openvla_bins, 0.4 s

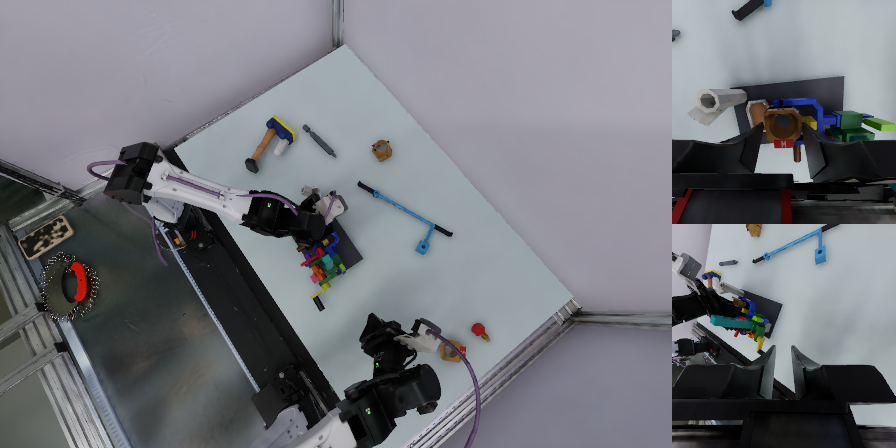R 95 219 732, 14 -63 77, 76 56 32, 24. L -53 8 892, 53 -7 85, 47 85 -22, 61. Camera 955, 0 -26 -97

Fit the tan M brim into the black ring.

128 128 128 128 128 128 75 126 128 127 128 127 129 183
